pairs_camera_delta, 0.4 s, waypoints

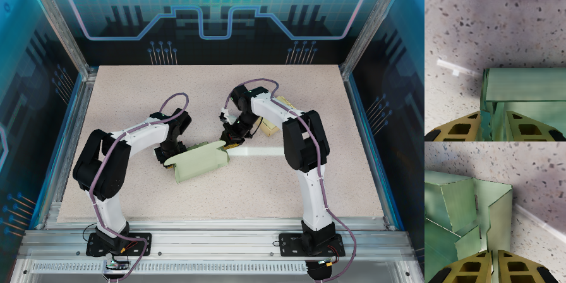R 49 18 1030, -48 66 58, 77 1 63, 4. L -136 80 1017, 2 53 85, 93 -32 18, 17. Camera 946, 0 -50 -86

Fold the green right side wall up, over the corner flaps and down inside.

R: position x=+5 y=+8 z=+21 rotation rx=-0.4 ry=+0.8 rz=-1.0 grip=-4 | L: position x=+3 y=-13 z=-6 rotation rx=+11.5 ry=+13.6 rz=-8.4 grip=-1
